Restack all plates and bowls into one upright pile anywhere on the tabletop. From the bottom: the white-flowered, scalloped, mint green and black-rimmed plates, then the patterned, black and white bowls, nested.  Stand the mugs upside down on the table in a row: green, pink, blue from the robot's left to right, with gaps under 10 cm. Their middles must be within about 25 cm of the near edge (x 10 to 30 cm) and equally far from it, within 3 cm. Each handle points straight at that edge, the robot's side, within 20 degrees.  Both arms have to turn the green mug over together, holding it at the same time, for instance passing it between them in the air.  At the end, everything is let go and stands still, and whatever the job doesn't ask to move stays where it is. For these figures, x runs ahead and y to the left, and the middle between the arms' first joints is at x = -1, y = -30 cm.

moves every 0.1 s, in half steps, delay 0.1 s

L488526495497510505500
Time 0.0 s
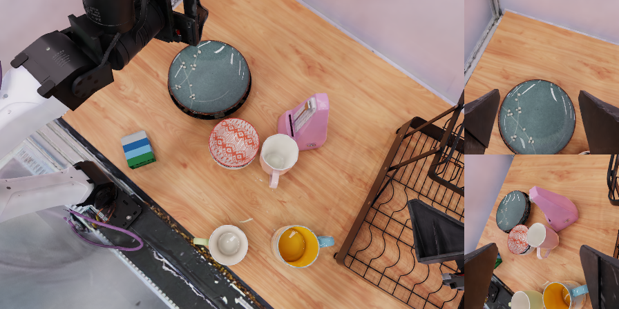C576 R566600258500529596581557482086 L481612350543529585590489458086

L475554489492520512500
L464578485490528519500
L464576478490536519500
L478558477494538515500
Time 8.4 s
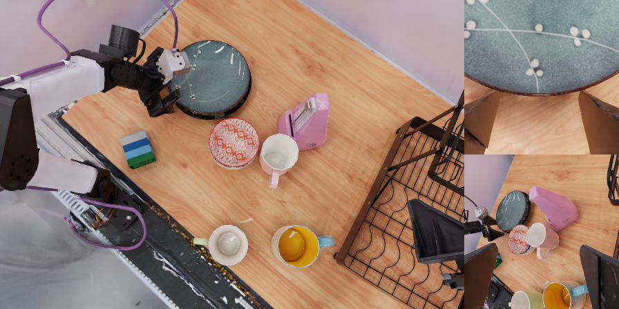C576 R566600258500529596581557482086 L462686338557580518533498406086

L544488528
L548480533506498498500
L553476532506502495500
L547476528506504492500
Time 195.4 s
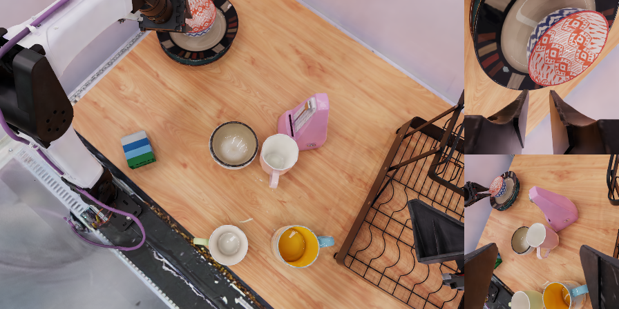C576 R567600258501529596581557482086 L474654370508589544510455589027

L516506435503526510500
L516516432499530511500
L517520423496532511500
L517516411493536511500
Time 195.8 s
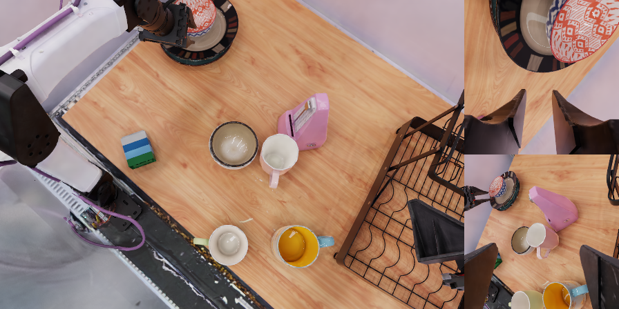C576 R567600258501529596581557482086 L477654361510590543520456587028

L517514405491538511500
L514518405488536510500
L513524398486538512500
L514526395486538512500
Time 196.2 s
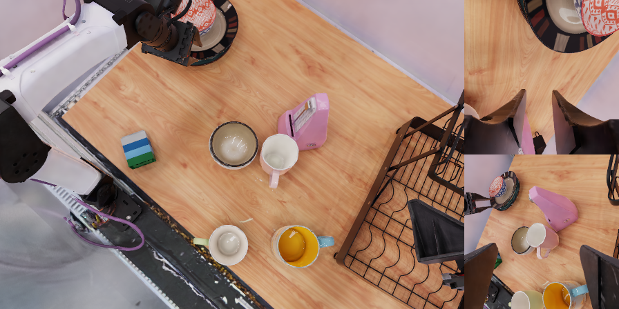C576 R567600258501529596581557482086 L480654349514591539536459584028

L512526399486536512500
L512524396486538512500
L509524396486538512500
L508524400486536512500
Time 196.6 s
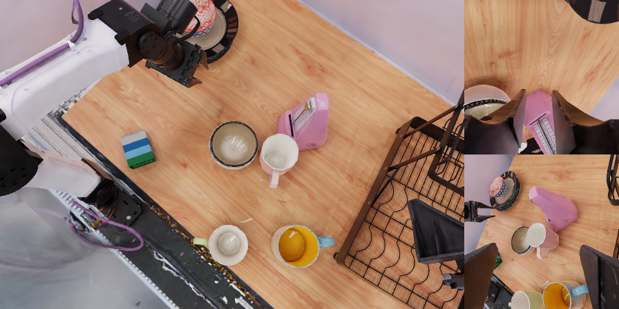C576 R567600258501529596581557482086 L484655335516593532551464578028

L508526397485536513500
L507526396485536513500
L505526400485534513500
L504526395485536513500
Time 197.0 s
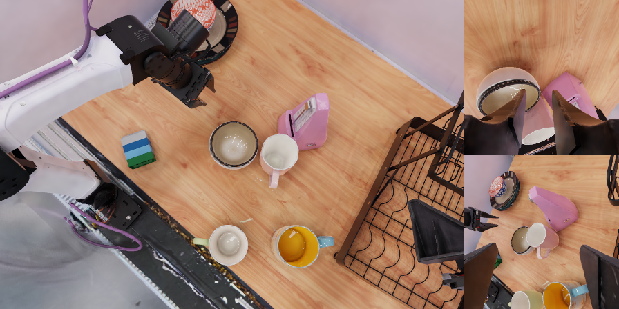C576 R567600258501529596581557482086 L487657322518595524565470570028

L504524395485536513500
L502524399485534513500
L500528403485534513500
L497530412486530512500
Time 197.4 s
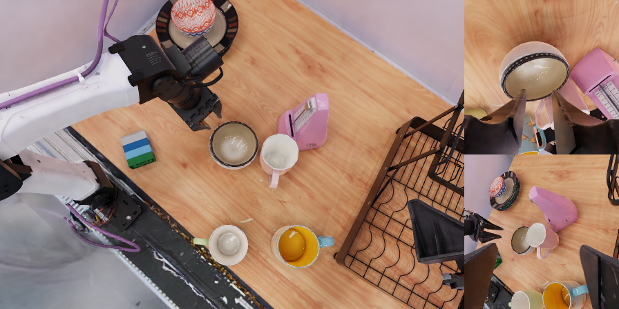C576 R567600258501529596581557482086 L490658308518597517576475560028

L494532421487528513500
L494530430489524512500
L490524451492518509500
L487534466492512509500
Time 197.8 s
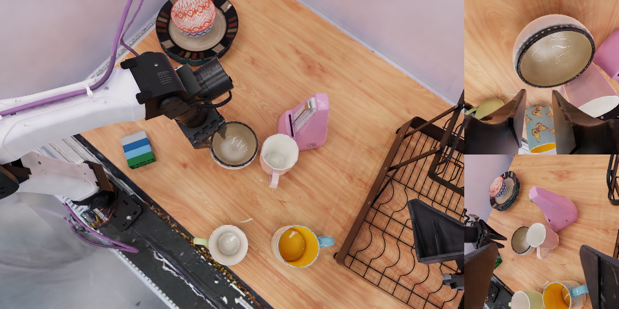C576 R567600258501529596581557482086 L492660300518598512583479552028

L484540477495508509500
L486542480495506509500
L492540484497506505500
L497538487497506503500
